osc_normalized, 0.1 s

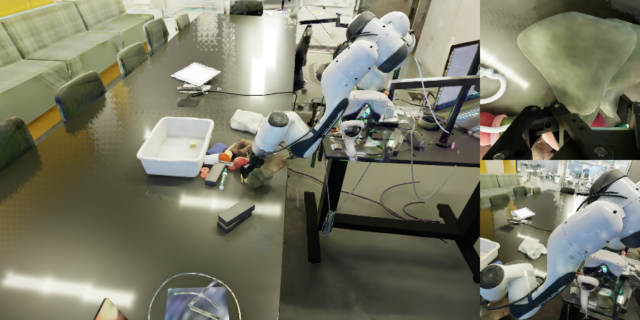R 497 387 23, 30 -28 -91, 65 76 -2, 57. Camera 386 1437 833, 12 -81 -58, -99 -14 0

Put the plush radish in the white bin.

[0.003, -0.001, 0.000, 0.000, 0.000, 0.000, 0.62]
